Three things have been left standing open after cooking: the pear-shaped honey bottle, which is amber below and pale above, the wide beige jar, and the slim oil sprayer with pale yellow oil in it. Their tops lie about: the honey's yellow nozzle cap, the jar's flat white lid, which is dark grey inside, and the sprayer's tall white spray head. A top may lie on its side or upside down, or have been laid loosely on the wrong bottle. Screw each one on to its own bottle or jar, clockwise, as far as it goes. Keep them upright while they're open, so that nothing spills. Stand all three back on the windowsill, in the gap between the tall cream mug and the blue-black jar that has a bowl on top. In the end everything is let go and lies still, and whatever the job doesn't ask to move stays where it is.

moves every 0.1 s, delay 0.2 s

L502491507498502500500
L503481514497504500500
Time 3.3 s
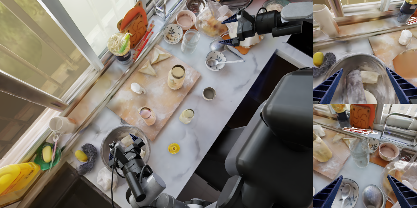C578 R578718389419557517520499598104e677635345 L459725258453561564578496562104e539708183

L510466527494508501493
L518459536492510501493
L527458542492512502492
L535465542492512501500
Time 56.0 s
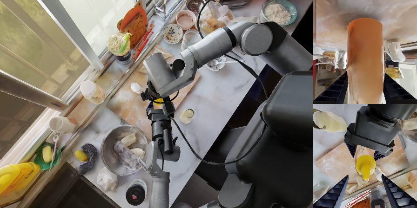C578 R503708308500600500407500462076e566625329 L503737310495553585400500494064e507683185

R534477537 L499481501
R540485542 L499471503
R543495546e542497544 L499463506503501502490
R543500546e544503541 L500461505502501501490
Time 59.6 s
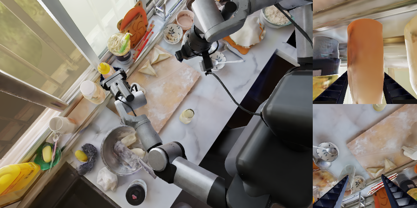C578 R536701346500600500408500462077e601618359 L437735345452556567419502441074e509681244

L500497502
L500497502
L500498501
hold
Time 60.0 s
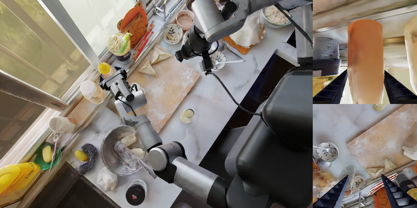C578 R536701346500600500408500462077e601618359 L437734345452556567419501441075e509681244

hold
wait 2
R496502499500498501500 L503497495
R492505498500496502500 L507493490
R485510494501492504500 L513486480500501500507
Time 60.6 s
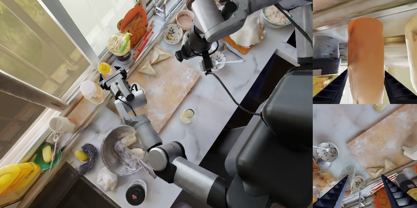C578 R536701346499600500408499461077e600618359 L438733345452556567419501441075e509682241

R480513492501488506500 L520480474500502500507
R478515490501486506500 L528476466499504500511
R476516491502486507500 L535475462499507500507
R476517490502486507500 L539477459498511500511e497505443
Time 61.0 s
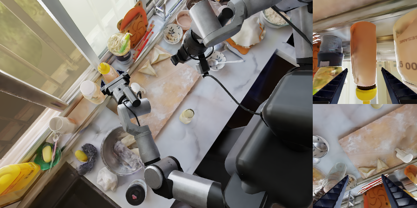C578 R528705343491600501415493447077e598621358 L445726334454557567418501443085e505686224

R477517490502486506500 L542481458497515499508e500499444
R477517490503486506500 L542482456498516499509
R477517491503487507500 L542484454497517500505
R477517491503487507500e490517500 L546489456497518500500
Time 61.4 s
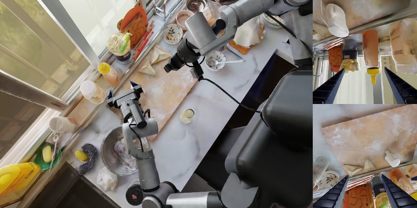C578 R517712339480598502430487430077e594625358 L461717316468560573408501460097e504685200

R477518491504487506500e489518500 L546490457498517500500e510479449
R476517490504487506500 L547495457499517500500e515481452
R476516491505487507500 L548497458499517500500
R476517492505487506500 L549504460499517500500
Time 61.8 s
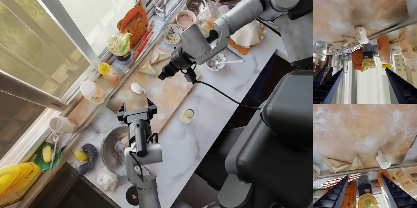C578 R508718336470595502444485418077e590630358 L479713300486563577402500482099e506676181

R477518491505487506500 L551508464500517499500
R476517492506488507500 L553515468500516499500e523495473
R477518492506488506500 L553520473501517499500e524507479
R476518492507488506500 L555527481502517498500
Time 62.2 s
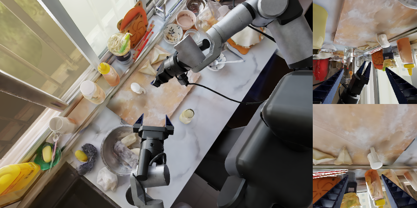C578 R497724332459591503463487408077e585636356 L500715284507563578400500509099e513668165

R476517494507488506500 L552532487502516499500
R478517493507489506500 L548533494501514498500
R478516495507490506500e491522493 L541533500501511498500
R485513495505493504500e494519495 L528525502501508499500
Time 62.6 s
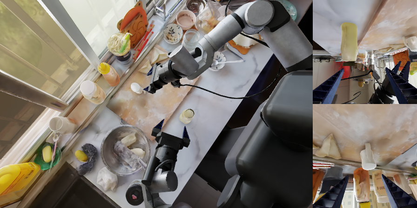C578 R485731328448585504484495401077e579643352 L525728278528560575407500536099e522675161

R490508497503496503500 L519517502501505499500
R495503498 L508509501
R499502500 L502504500
hold
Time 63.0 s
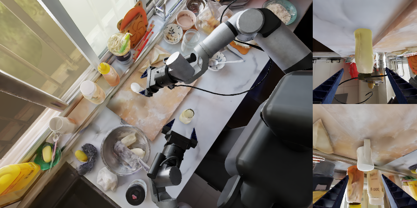C578 R480735326444583504492499400077e577648350 L533735279535559573410499543099e524682163

hold
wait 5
R497504501 L503504505
R494508501 L505508510
R490515501 L508515519
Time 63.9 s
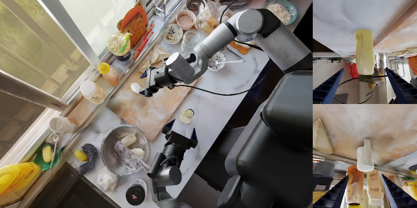C578 R480735326444583504493500400077e576649349 L534736279535559573410500543099e524684165

R487520501 L511520526
R487521502 L512519525
R488519503 L510517522
R492512503 L506511515
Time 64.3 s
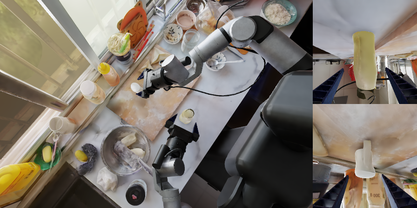C578 R475743326444583504493500400077e573654346 L538744288535559573410500544099e524691171

R496507502 L504506509
R498502501500500500460 L501503504500500500460
R500501500500500499460 L500501501500500500460
R500500500500500500460 L499500500500500500460
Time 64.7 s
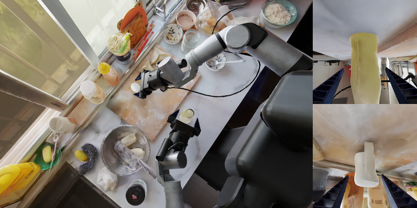C578 R472746327444583504493500400062e571657343 L540747293535559573410500544086e525695175

R499499500500500500460e502504501 L499500500500500500460
R500500499499500500460 L499500500500499500460
R500499500499501500460 L499500500500499500460
L500500500500500500460
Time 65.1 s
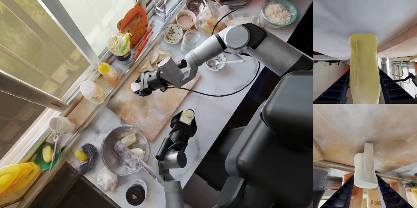C578 R472747327444583504493500400050e571658343 L540747293535559573410500543061e525696176

hold
hold
hold
hold
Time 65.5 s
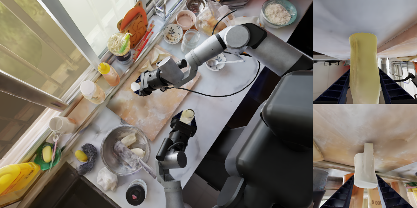C578 R472746327444583504493500400050e571658343 L540747293535559573410500543061e525695175

R501494500 L497495498
R502488500 L494490495
R504474498500497500490 L481487486500503500490
R507464495500495499490 L472487477500504500490
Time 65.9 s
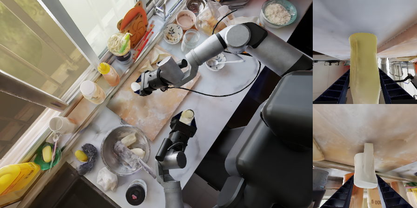C578 R473745327445583504493500400050e572656344 L539746292535559573410500543061e524694175

R512454489500487498490 L466498477500503501490
R516449482500480497490 L472507479
R521449476499475497490 L483511488499500500490
R527452469499471496490e520484515 L493510496
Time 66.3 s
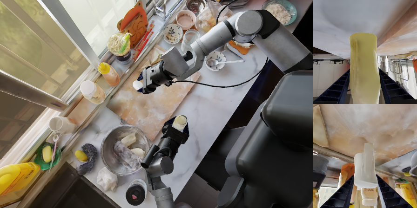C578 R479727323448585494511500401050e577645350 L528744282540558571413500549061e521689171

R533459465498470498490e520494515 L499506500
R536465460497470500490 L500504500
R541475458497471500490
R542480455495471501490
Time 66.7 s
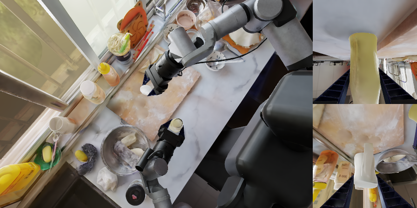C578 R491712311458587475549498413050e584639356 L526747281539559570413500549061e522689171

R545488455494470503490
R545493455494471504490
R543501458494473504490e506526505
R539505460493475505490e503531503
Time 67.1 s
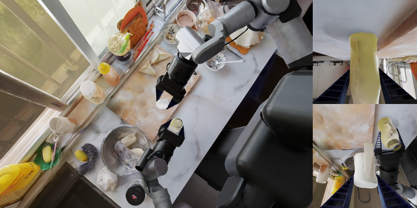C578 R512705290474583451585496448050e589643359 L526747281539559570413500549061e522689171

R528506471494483503490
R519505480496489502490
R509502490498494501490
R503500496
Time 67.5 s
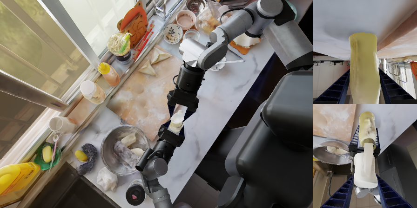C578 R524707278484578439597499474050e590650360 L526747281540559570413500549061e522689172

hold
hold
hold
hold
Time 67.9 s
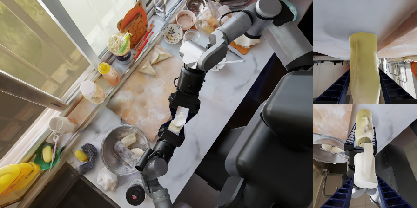C578 R525707277485577438597499475050e591652360 L526747281540559570413500549061e522689172

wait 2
R501504499500500502490
R502507499500500503490
R505514499501500503490
R506517499501500504490
R505514498500500503505
R503510499
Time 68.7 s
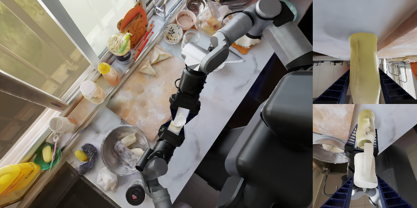C578 R525711277482577439597504475050e592653361 L526747281540559570413500549061e522689172

R500507499
R499506499e499509498
R499506499501500498500e497509497
R498506499501501497500
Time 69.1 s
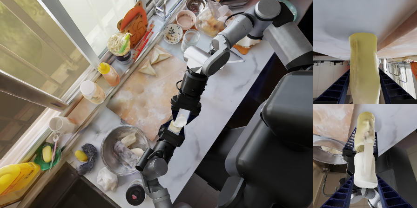C578 R526714276480577439597505476050e593655361 L526747281540559570413500549061e522689172

R498506500501501498490
R499505500
R500503500
hold
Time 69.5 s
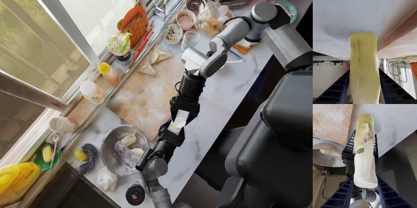C578 R526717276482578440597503475050e592658360 L526747281540559570413500549061e522689172

hold
hold
R500501500500500500530
R500500500500500500530
R500500500500500500520
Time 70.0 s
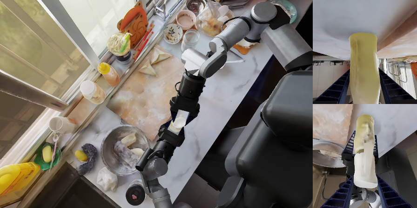C578 R525717276482578440597503475059e592658360 L526747281540559570413500549061e522689172

hold
hold
hold
hold
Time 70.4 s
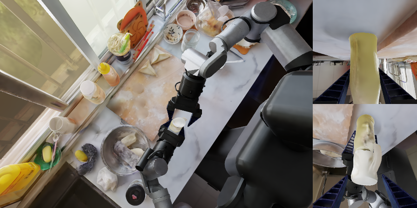C578 R525717276482578440597503475079e591657360 L526747281540559570413500549061e522689172

R500493500
R500485500
R500478501504506495500
R500477501508511489500
R500485500513517486496
R500494500517523482500
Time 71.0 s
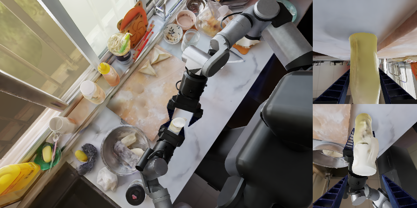C578 R525710276484583446594496466079e588649358 L526747281540559570413500549061e522689172

R502496500519525483500
R499496502520527485500
R499497503520527487500e470471460
R498496502520528489500e472474455
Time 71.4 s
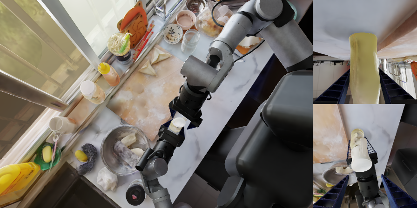C578 R526708276492596474570487430076e577634348 L526747281540559570413500549061e522689172

R498496502516520493500
R498497502511513496500
R499499502506507498500
hold
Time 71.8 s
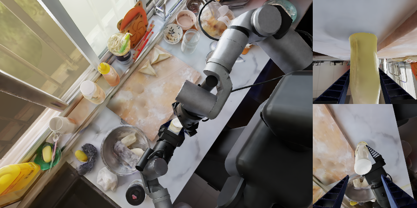C578 R526707277499600497545497411076e568626334 L526747281540559570413500549061e522689172

hold
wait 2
R500503501500509500500
R499507501500518500500
R499514501500528500500
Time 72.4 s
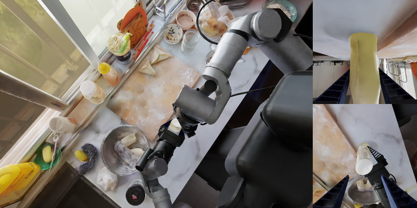C578 R526707277500600500539500408076e567625331 L526747281540559570413500549061e522689172

R499519501500536501500
R500521501500524500500
R500522500500511500500
R500517500500505500500
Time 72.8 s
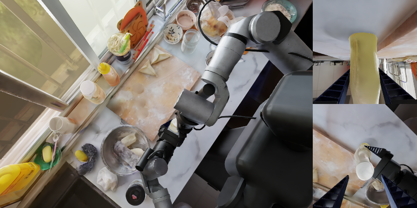C578 R525713278500600500497500400076e566625330 L526747281540559570413500549061e522689172

R501511500
R501505499500500500460e498508502
R501502499500500500460e499507502
R501500498500500500460
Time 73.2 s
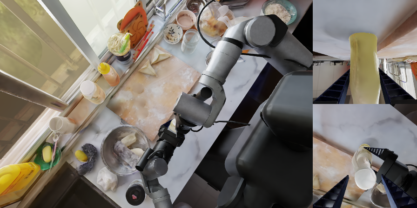C578 R525719278500600500490500401068e565628329 L526747281540559570413500549061e522689172

R500500499500500500460
R500500499500499500460
R500500499500499500460
hold
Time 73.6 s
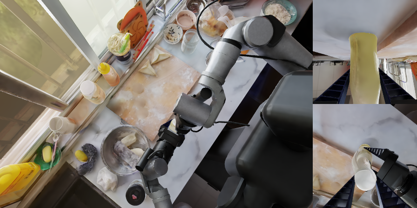C578 R525719278500600500490500401044e565629329 L526747281540559570413500549061e522689172

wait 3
R500500500500520500490
R499500500500539500490
R499500501500544500490
R500500501500544500490
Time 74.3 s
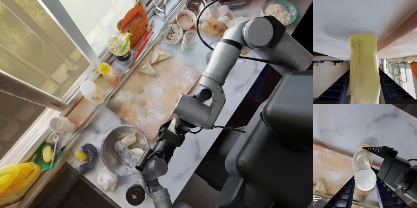C578 R525719278500600500461500408044e564628328 L526747281540559570413500549061e522689171

R500500500500544500490e497503495
R500500500500544500490e497505496
R500500500499535500490
R499500500500527500490
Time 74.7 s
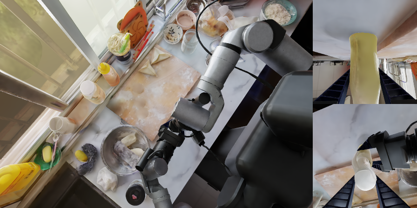C578 R525719278500600500415500447044e563628325 L526747281540559570413500549061e522689171

R499500499500522500490
R499499499500518501490
R499497500499513501490
R498495500499510500490
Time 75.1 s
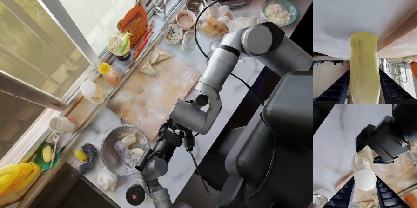C578 R525719278501600501401501483044e563628324 L526747281540559570413500549062e522689171

R498496500500506500490
R497497500
R497498500
R497498500
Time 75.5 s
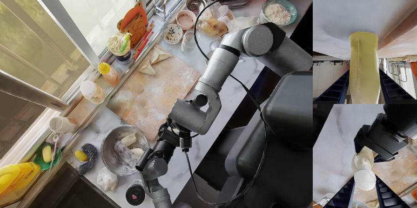C578 R526718278501600500400501494044e563627323 L526747281540559571413500549062e522689172

R497497500
R497498500
R498498500
R498498500 L501501499
R498499500 L502502499
L502502498
L502502498
L502502498
L502502498
R499499499499500501529 L502502498
R499499499499500501529 L502502498
R502501500500499500523 L503502498
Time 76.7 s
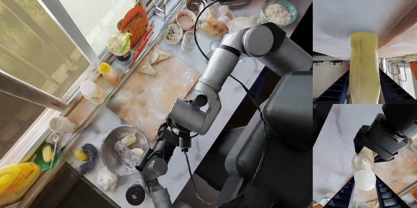C578 R525718278500600500400500495046e563627323 L526746282539559571412500548061e522689172

R506505502501499498505
R505504502
R503502501
R502501500
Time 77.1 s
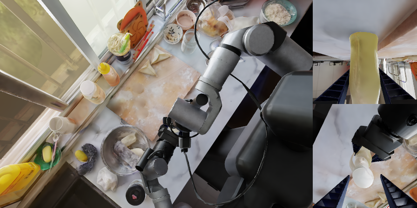C578 R524717278499600499400499495071e563626323 L526747281539559571413500549061e522689172

R501492500
R501482500
R502472510 L500494500
R505468521 L500488500
